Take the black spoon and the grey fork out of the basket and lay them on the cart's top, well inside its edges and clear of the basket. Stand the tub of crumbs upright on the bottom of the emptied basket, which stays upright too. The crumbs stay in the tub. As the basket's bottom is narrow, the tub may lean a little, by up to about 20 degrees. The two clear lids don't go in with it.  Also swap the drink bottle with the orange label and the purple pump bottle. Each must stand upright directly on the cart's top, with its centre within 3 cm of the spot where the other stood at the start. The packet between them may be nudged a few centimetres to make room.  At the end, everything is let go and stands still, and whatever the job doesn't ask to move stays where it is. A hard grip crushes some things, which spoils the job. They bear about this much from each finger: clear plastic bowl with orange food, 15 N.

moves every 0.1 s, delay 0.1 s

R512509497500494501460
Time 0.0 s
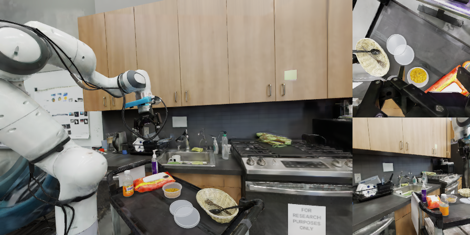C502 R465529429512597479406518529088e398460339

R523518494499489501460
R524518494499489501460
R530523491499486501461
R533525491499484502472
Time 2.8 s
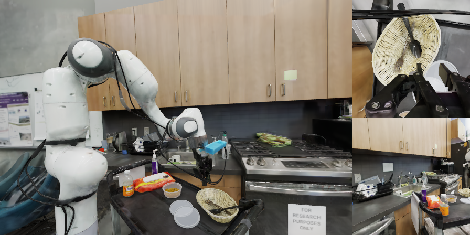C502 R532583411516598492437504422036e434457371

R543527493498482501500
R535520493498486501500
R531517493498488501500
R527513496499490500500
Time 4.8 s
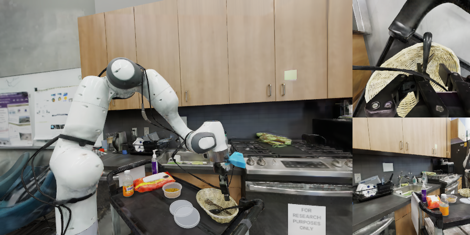C502 R553598407515599495465500406036e451466388

hold
hold
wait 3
R502510500
R505521501
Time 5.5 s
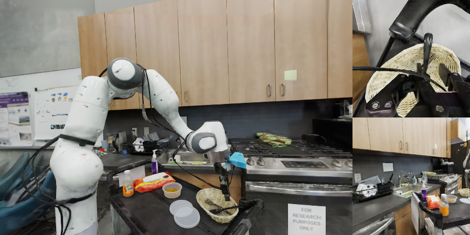C502 R553598407515599495466500406036e451466388

R507531500
R508537499
R506533498
R505526498
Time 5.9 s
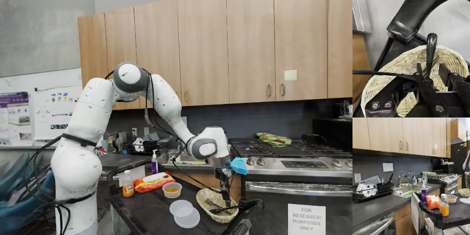C502 R554606407515599495465501406036e455470391

R504515499
R503506500
R503500500
R502498500
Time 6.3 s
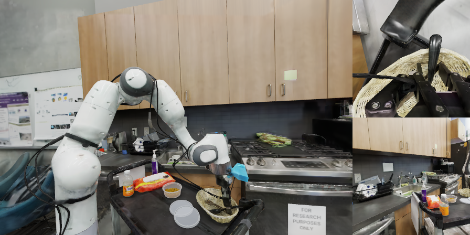C502 R555611407515599494465500406036e459473393

R501498500500499500464
R500498500500499500464
R500499500500500501467
R499499500500500501477
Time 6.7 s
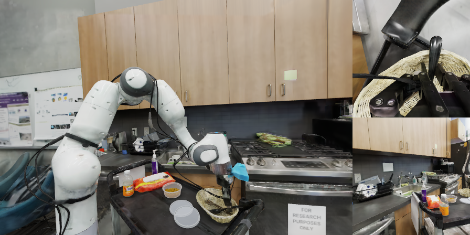C502 R555611407515599494466500406017e459473393

R499499500500500501488
R499499500500500501488
R499499500500500501488
hold
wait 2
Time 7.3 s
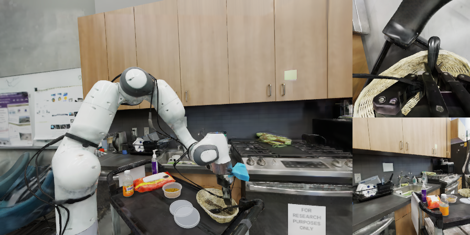C502 R555611407515599495466500406012e459473393

hold
R496487499
R494474498
R494452498
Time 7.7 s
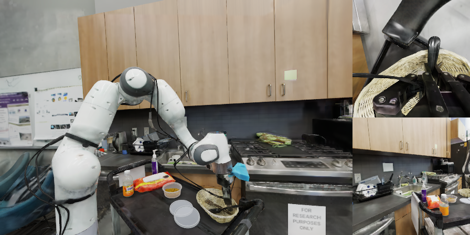C502 R555610407514599495466500406012e458472392

R495434497
R495445498
R493463499
R492485499
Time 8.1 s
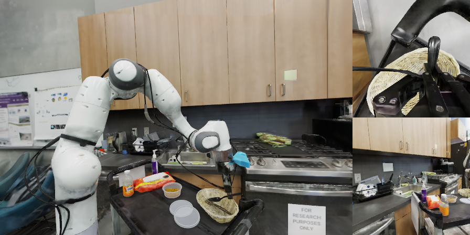C502 R556595407514599496467501406012e453467387

R492499498
R493505498
R493504498
R496503498
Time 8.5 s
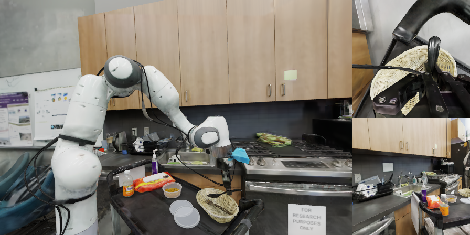C502 R555593407513599496467500406012e451465385

hold
hold
R502498499
R502498500
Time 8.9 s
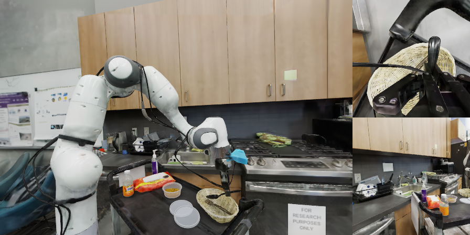C502 R553594406513599494466499406012e450465386

R501499501
hold
hold
hold
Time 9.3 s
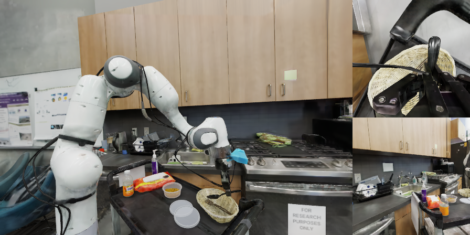C502 R554594406514599494466499406012e450465386

hold
R486500495502504502490
R472502490504507505490
R459503485506511507490
R452502482507513508490
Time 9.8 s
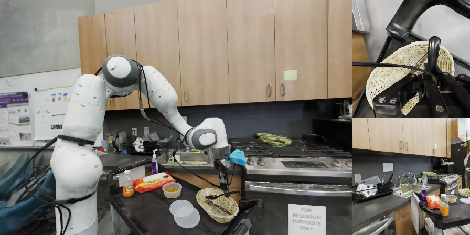C502 R551595405512599495462500407012e449464384

R449501481508514509490
R461499487507510507490
R461498487507510508490
R459498487507511508490
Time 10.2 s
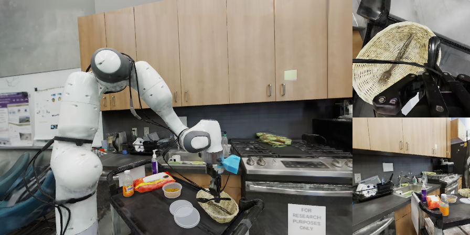C502 R538596400506600499452502412012e444461379

R454500484508513510490
R464498488506510508490
R463498487507511508490
R461497487507512508490
